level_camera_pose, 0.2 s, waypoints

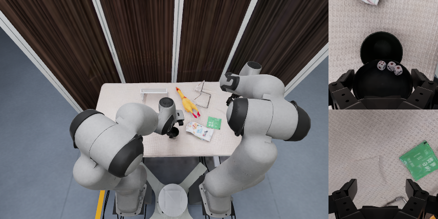R 444 928 624, 0 100 0, -78 0 -62, 72. L 24 991 449, 6 100 0, 16 -1 -99, 81. Camera 1099, -1 85 52, 100 1 0
R611732406500600500422500438072 L506748362506600500516499401081

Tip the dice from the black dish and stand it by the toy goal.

L508749363490599498516500401041
